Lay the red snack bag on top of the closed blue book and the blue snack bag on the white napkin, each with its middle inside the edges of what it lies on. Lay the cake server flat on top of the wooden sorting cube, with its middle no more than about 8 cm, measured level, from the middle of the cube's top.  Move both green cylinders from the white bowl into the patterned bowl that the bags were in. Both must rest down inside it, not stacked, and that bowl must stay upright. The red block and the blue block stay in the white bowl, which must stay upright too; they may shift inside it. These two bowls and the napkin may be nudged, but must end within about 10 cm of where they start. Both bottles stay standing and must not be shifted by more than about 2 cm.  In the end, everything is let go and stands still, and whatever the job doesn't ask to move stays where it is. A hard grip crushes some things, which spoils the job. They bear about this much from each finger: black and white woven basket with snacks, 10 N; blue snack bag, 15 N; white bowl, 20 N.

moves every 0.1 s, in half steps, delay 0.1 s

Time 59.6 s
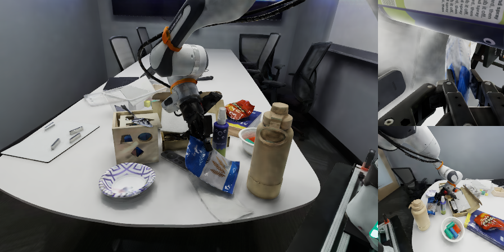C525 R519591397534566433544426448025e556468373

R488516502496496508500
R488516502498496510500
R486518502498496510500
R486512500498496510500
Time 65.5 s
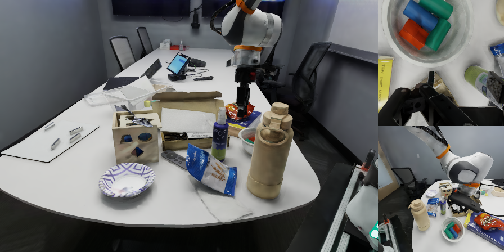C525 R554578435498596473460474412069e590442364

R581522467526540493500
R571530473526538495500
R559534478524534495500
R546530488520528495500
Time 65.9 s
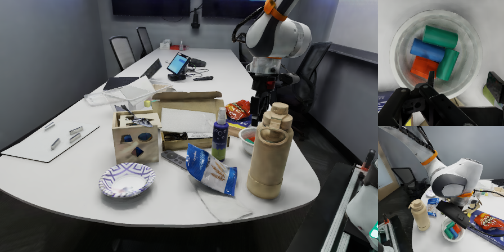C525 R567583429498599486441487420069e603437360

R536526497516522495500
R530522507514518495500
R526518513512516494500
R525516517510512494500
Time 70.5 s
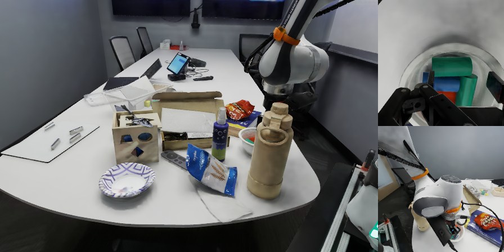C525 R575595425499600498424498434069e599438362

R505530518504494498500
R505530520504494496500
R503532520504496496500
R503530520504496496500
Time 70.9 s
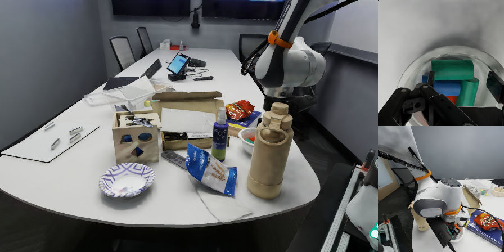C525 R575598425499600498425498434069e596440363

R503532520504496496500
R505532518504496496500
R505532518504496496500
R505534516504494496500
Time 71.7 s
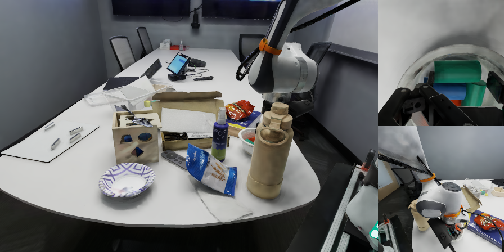C525 R575602426499600498425498434069e590442366

R508516508504496498500
R508516508502496498500
R508514508502496496500
R506514508504496496500
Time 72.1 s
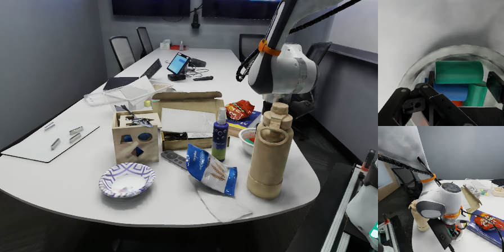C525 R575603426499600499425498434069e590442367

R504514508
R502510508
R500508504
R500502504
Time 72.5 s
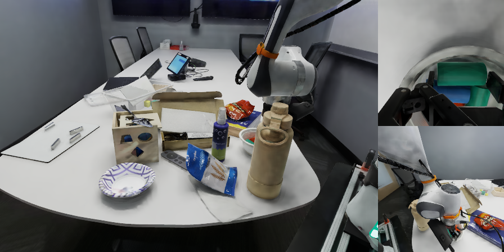C525 R576604426500600500426500433069e588443368

hold
hold
R498496500
hold
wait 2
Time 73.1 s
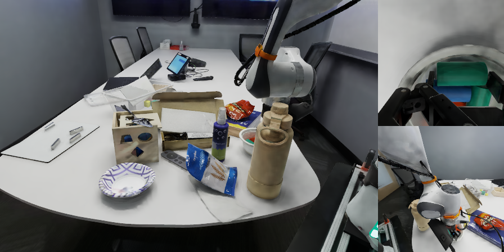C525 R576605427501600500426501432069e587444368

hold
hold
R500498500498500502460
R500498498498500502460
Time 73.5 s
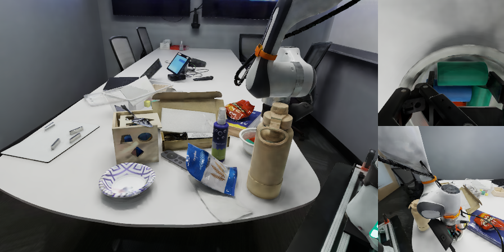C525 R576605427501600500426501432067e587444368

R500498498498500502460
R500498498498500502460
R500480498498500502460
R500462498498500502460
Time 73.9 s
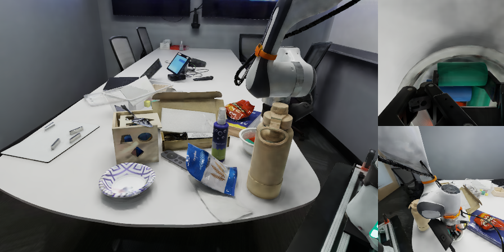C525 R576605427501600501426501433059e587444368

R498444496
R492432490
R485428477
R479430467
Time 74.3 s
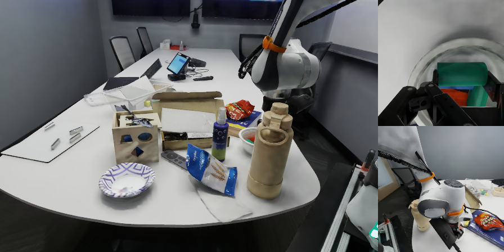C525 R577598430502600501427502432059e593441364

R466430455
R454428446
R430424433498502504490
R411420423
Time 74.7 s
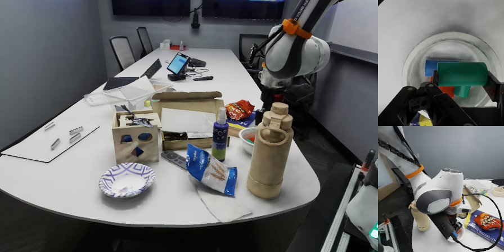C525 R572588426501600500427501432059e607437358

R407428423500500502490
R416436429
R428446437
R432456442502500498490
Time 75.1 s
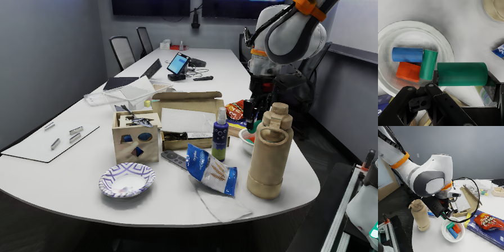C525 R558578417499600499428498431059e618435352

R432462444
R428464445
R424468447500500496490
R420474449
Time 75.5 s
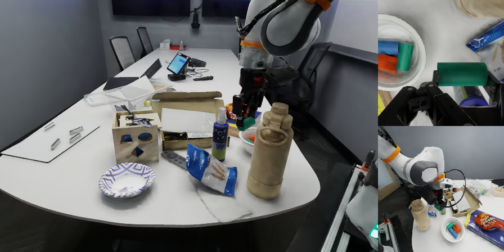C525 R547572409498600500429498430059e621435349

R418478451
R416488453500502494490
R414498455500502492490
R411506457500502492490
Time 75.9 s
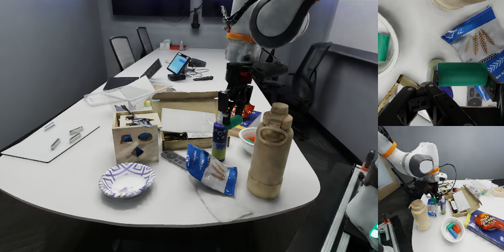C525 R535567402496600499430497429059e618435349

R409520459500504492490
R407528461502504492490
R407536465502504492490
R403540469502502492490
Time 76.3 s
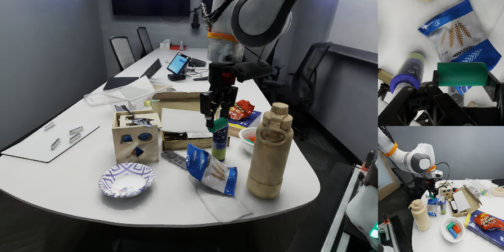C525 R522567395497600499431497428059e610435349

R401544472502502494490
R399548474502502494490
R397552476502504494490
R397554476502504496490
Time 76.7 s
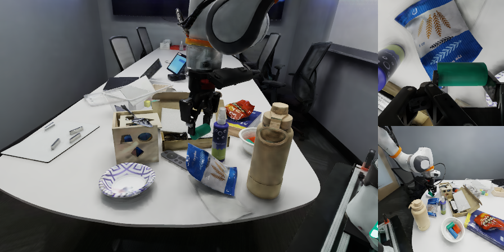C525 R509571390498600499431498427059e598436350

R395554478
R395556480502502496490
R395556482
R395558482
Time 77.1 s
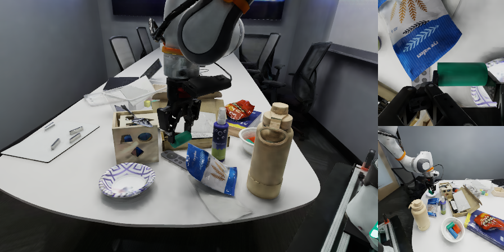C525 R496575387498600499432498427059e585440350

R395560482
R395562482502502496490
R397562482
R397562482
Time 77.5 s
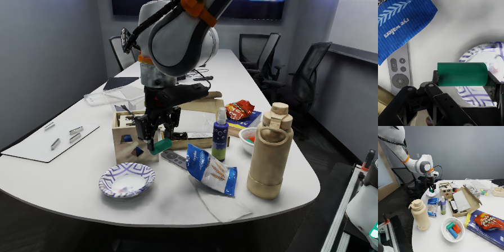C525 R482580385498600499433498426059e573446350

R399564482500502494490
R399564482500502494490
R407572483500502494490
R419576483500504494490
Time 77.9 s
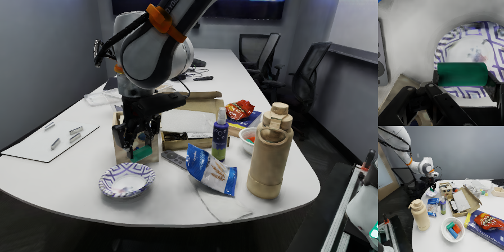C525 R468586383497600500434498425059e562453350

R442568486500504494490
R458570487500504494490
R472566489498504494490
R478562487498506494490
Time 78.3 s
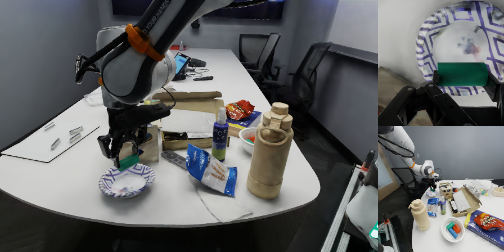C525 R459593383498600500434499425059e554461351

R484552487498506496490
R488548488498506496490
R492544488
R494544488
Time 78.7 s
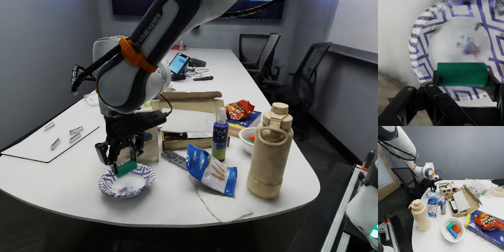C525 R458598383499600500434499425059e550465351

R494542488
R494540488
R494540488
R494540490
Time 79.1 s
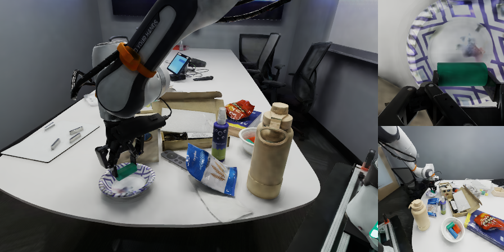C525 R458600383500600500434500425059e549466351

R494540490
R494536490
R494532490
R494528490500504500514
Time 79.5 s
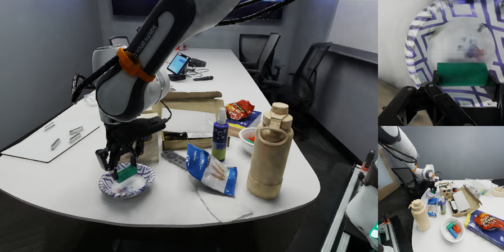C525 R458602383500600500434500425059e548467351

R496526488500504500510
R496522490500504500510
R498516494500502500505
R498508500
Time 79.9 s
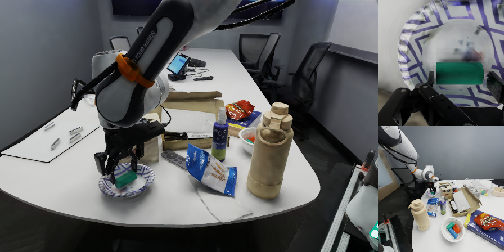C525 R457605381500600500433499426069e547469351

hold
R502496504
R502496502
R502496500
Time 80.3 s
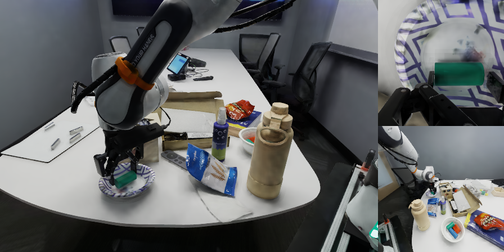C525 R457606381499600499432499427069e547470351

R504498498
R504498500
R504498500
R504498500
R504498500
R504498500
R504498500
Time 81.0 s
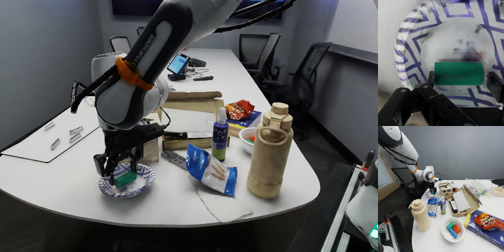C525 R456606381499600500433499426069e547470351

R504498500
R504498500
R504498500
R504498500
R504498500
R504498500
R504498500
R504498500
R504498500
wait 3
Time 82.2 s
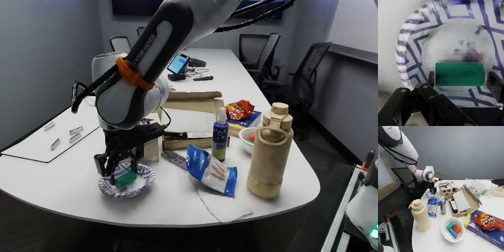C525 R457606381500600500433499426069e547469351

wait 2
R500480500
R500460500
R506438500
R514424500500498498500
R544406504500486500500
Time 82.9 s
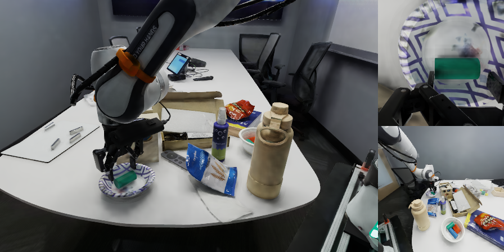C525 R456601382499600500433499426069e549466351

R568392504500476500500
R596388507500466502500
R612384512500460504500
R623390520498456504500
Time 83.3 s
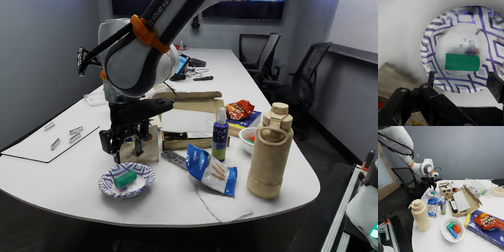C525 R463587383497600501440499420069e559456351

R629396527498454506500
R621412530498458506507
R609428530500460506507
R597438527500464506505
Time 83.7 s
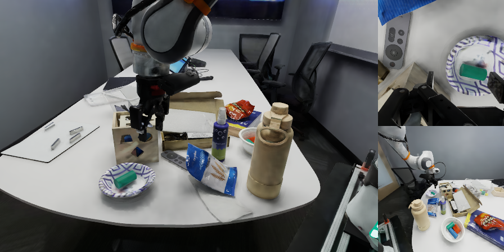C525 R480572388495600500456498410074e576444351

R589448531500466504500
R583454535500466504500
R581456541500466506500
R580460545500466506500
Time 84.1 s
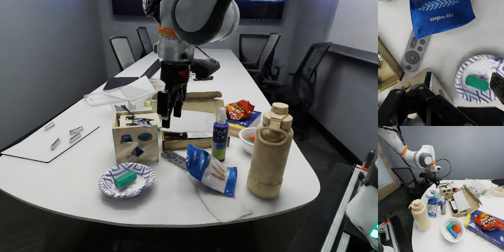C525 R493565394493600499469497405076e590438351

R582462549500468506500
R580464549500468506500
R580470551498468506500
R580474551498468506500
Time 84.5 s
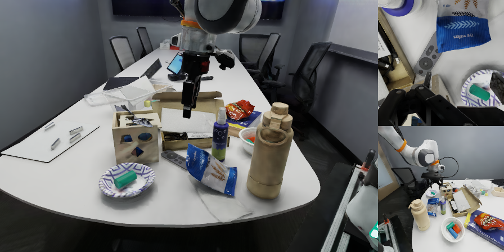C525 R505561401491600499482497402076e600436350

R578476553500468506500
R578484551500468506500
R578492551500466506500
R578496551500466506500
